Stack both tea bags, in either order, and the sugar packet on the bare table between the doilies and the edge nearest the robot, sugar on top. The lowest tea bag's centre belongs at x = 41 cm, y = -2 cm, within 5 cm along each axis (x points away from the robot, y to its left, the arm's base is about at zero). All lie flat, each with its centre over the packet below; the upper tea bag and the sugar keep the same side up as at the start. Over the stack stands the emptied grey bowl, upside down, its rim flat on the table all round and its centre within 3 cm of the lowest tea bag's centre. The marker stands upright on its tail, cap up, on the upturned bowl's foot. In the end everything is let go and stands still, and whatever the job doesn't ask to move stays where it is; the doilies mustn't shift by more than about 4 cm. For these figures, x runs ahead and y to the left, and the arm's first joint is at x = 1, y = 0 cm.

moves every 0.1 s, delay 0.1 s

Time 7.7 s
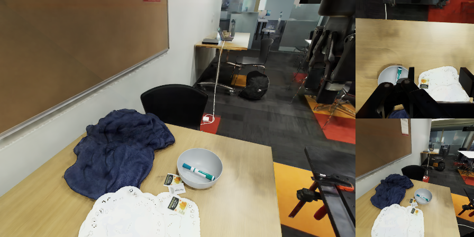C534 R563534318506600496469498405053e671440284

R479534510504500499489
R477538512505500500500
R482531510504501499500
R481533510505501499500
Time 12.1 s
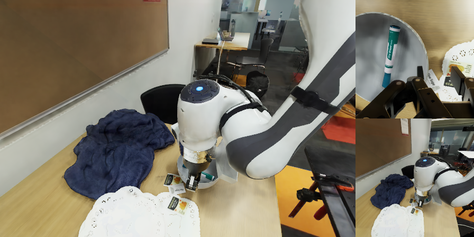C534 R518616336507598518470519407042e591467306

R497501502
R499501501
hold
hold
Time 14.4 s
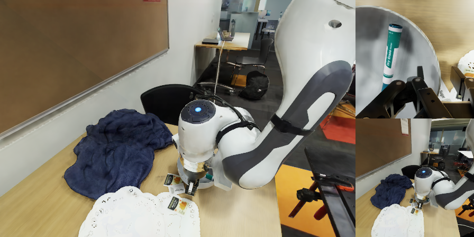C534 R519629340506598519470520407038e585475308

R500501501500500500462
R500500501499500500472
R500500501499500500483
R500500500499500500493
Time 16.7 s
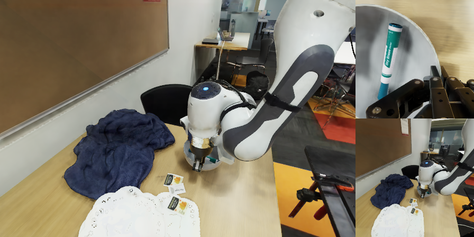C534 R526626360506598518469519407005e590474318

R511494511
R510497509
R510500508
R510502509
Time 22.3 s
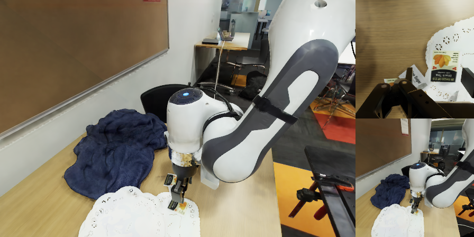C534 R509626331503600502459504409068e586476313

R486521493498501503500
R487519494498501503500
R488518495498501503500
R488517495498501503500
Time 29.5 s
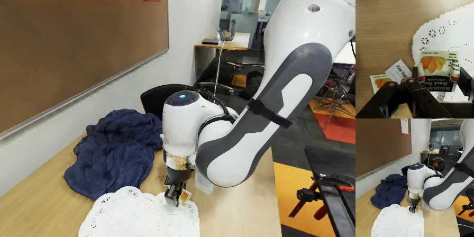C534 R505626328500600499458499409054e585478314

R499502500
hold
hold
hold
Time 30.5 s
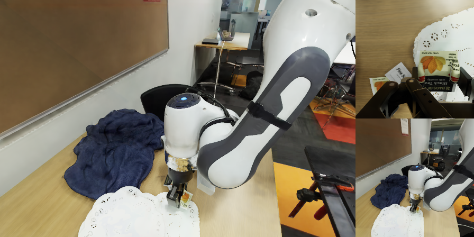C534 R508629328500600499461499408054e586477314

R550491498501492500500
R556488498501491500500
R545487500502493500500
R547487499502493501500
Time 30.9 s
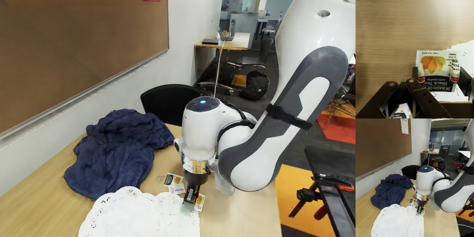C534 R520629327501600498467499406054e589474315

R548487498502492501500
R555488498502491501500
R545488499502493501500
R547488500502493501500
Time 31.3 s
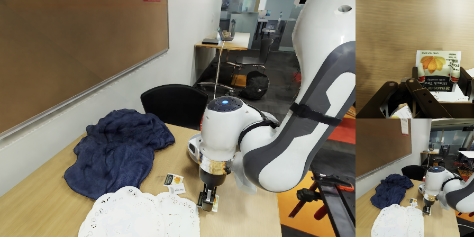C534 R531629326501600498473498404054e592469316

R548487500502492501500
R554488500502491501500
R544488501502493500500
R545493500501493500500
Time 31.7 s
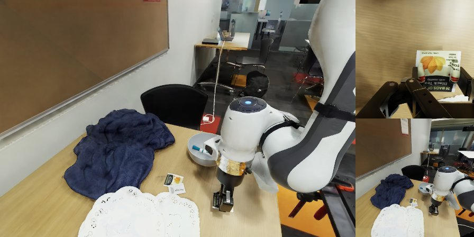C534 R543629326501600499480499402054e595466316

R543496500501492501500
R543499500501492501500
R539499500501493501500
R528503500501495501500
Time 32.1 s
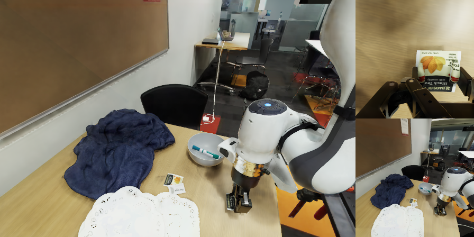C534 R553631326501600498487499401054e597465317

R518506500501496501500
R511509500502497501500
R507511500502497501500
R506511499501498501500
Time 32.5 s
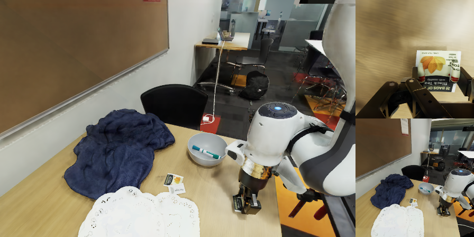C534 R557633326501600499489499401054e596466317

R505510499
R503509502
R502508503
R501508503
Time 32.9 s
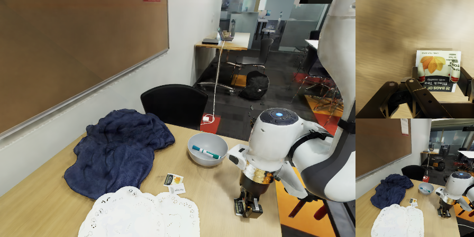C534 R558636325501600498489498401054e594468317

R501506503
R500505502
R500502502
R500501503
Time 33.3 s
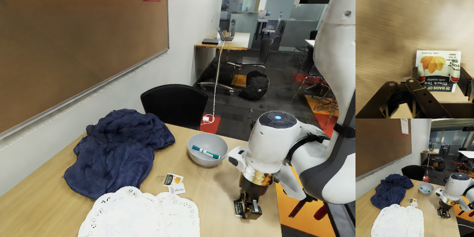C534 R558638325501600498489498401054e593470318

R501500503
R501499503
R501499502
hold
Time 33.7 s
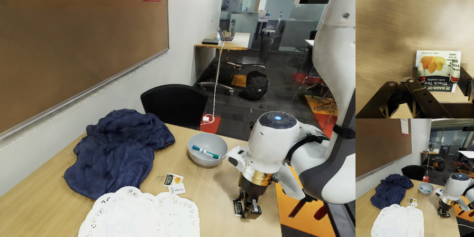C534 R558638326501600499491499400054e592470317

R501499499
R502499498
R502499498
R502499498
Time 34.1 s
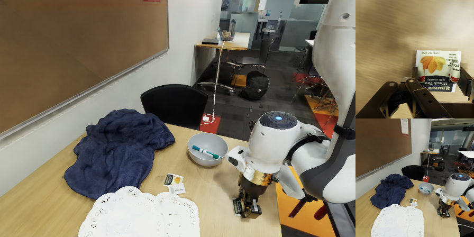C534 R558638326500600500491500400054e592470317

R502499499
hold
hold
hold
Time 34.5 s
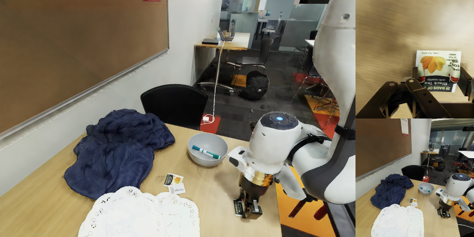C534 R558638326500600499490500400054e592470317

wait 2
R500498500500499500514
R500497500500499500514
R495484502501499500510
R490471503501498500500
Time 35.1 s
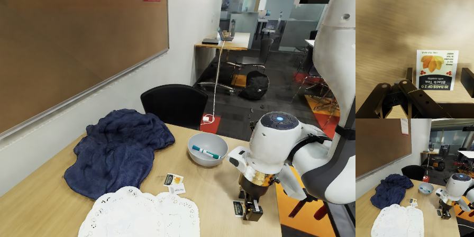C534 R558638326500600500491500400068e593469317

R477469507501496500500
R468472510502493499500
R460479513502491499500
R468488511501492498500
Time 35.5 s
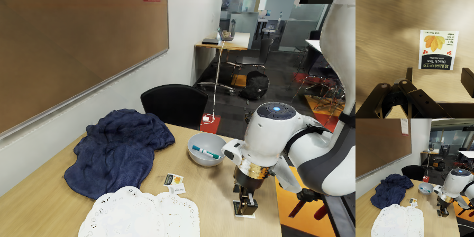C534 R550630328498600502494502400068e596466316

R465495512500492498500
R462500513500491498500
R456502515501490498500
R463505512500492498500
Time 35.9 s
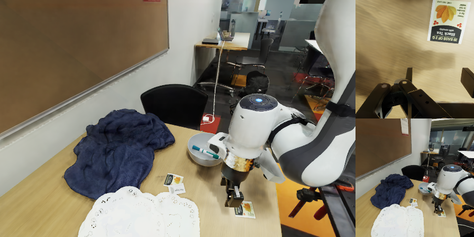C534 R540627332498600504500504400068e596465316

R461508511500492498484
R458510511500491498484
R452510513500490498488
R460510511500491498500
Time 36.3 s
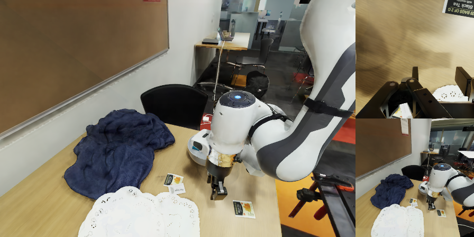C534 R529626335498600506507507400051e593469317

R459510511500491498500
R458510512500491498500
R457509512499491498500
R460509510499492499500
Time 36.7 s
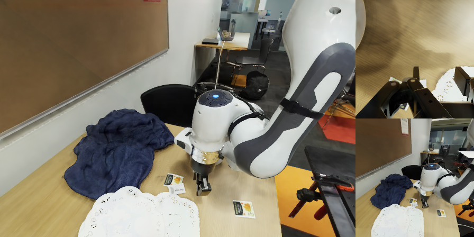C534 R518627339498600509514509401051e590473318

R465512508499493499500
R471515506499494498500
R476516504498494498500
R479515502498494498500
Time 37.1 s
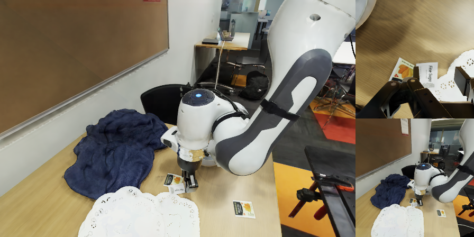C534 R510628342497600510518510402051e588478319

R482513501498495498500
R484512501498496498500
R485511501498496498500
R486510500498496498500
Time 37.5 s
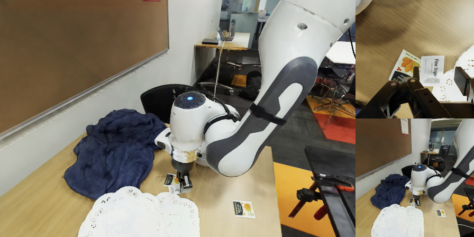C534 R506630343497599510520510403051e586481320

R486510500498496499500
R489509499498496499500
R492508498498497498500
R494507497498497498500
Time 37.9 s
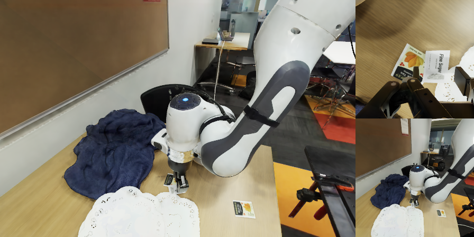C534 R504631344497599510522511403051e585483320

R495506497498498498500
R496506496498498498500
R496506496498498498500
R496505497498498499500
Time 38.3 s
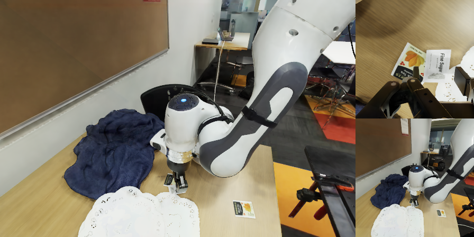C534 R503632344498599510523510403051e584484320

R497504498
R499502500
hold
hold
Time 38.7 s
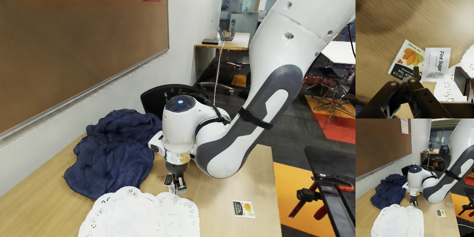C534 R503633344498600509524509403051e584486321

hold
R500499498
R501499498
hold
hold
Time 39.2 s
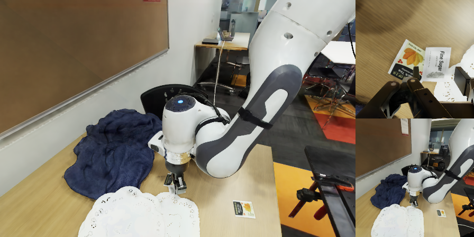C534 R502633343498600508524509403051e584486321

hold
hold
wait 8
R501499501
R500498501
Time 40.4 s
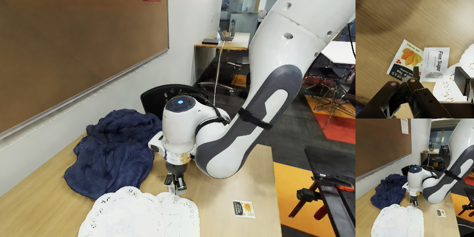C534 R503633343498600508524508403051e584486321

R500498501
R501505502500502500500
R501511503500504500500
R501515502500503500500
R499518502
R498517501
R495515501
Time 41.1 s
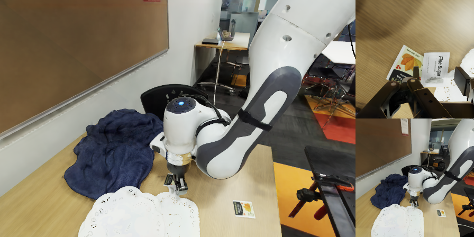C534 R505635343500600508523508403051e584486321

R493512502
R491510502
R491509502501502502500
R491508502501502502500
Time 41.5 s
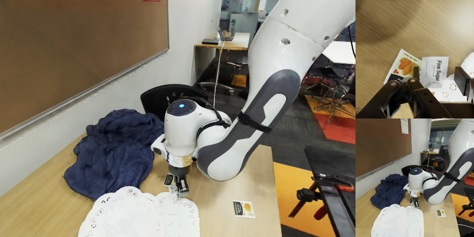C534 R505636343500600508523507403051e583487321

R491508502501502502500
R491508502501502502500
R492507502501502502486
R493506502500502502486
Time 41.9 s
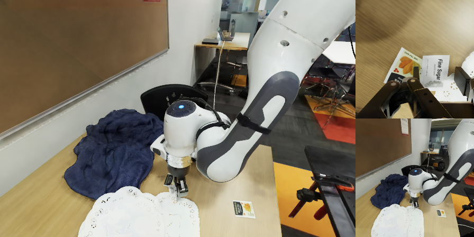C534 R504637343499600508522508403048e583488321

R496498502500501501489
R498491501
R499479501
R501469500
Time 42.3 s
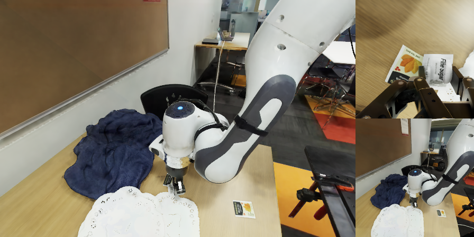C534 R502637344498600509521509403038e583488321

R504470499
R507475497
R511483495
R514488493498500497500
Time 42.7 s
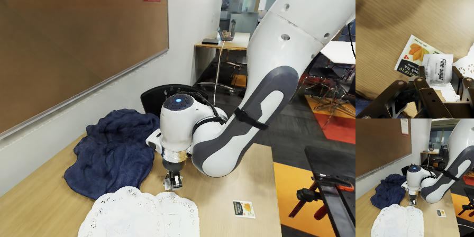C534 R499632346496599510520511403038e584486321

R514491493498500497500
R512491494
R508492496
R505494499
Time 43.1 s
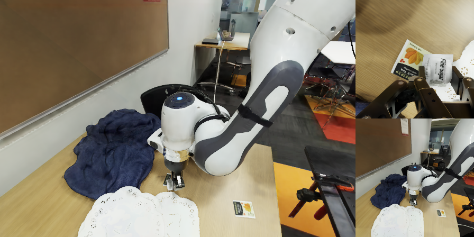C534 R502630344498600509520509402038e585484320

R502498500
hold
R498502500
R497502500
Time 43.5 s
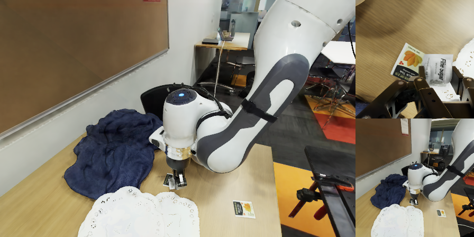C534 R504629344499600508520508402038e586482321

R497502501
R497502501
R497502501
R497502501
R497502501
R497502501
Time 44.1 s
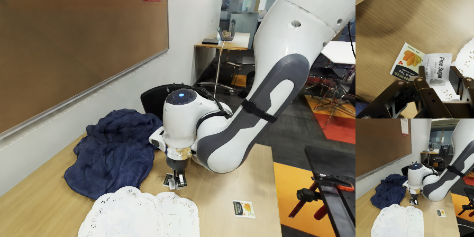C534 R504629343499600508521508403038e586482321

R497502501
R497502501
R498502501
R499502501
R499502501
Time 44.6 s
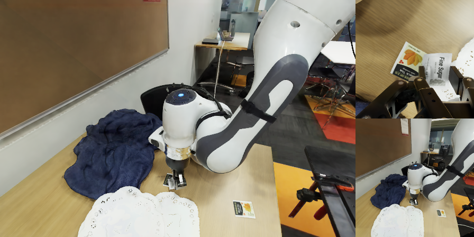C534 R503629344498600508521508403038e585483321

hold
hold
hold
hold
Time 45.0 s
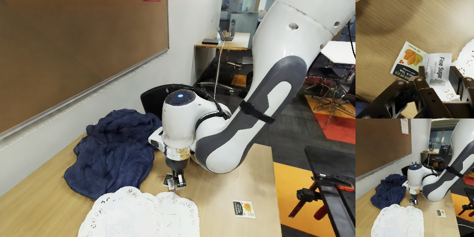C534 R503630344498600508521508403038e585483321

hold
R498500506499508500500
R496501511498515500500
R494502516497522500500
R494503520496526499500
R493505520496527499500
